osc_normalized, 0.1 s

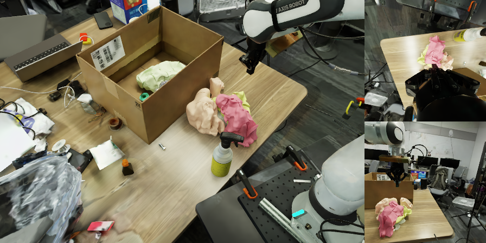R 458 -23 290, -1 0 -100, -23 97 0, 1. Camera -71 504 952, 53 -27 -81, -44 -90 0

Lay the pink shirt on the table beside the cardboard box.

[-0.040, 0.028, -0.045, 0.002, -0.004, 0.016, 0.03]
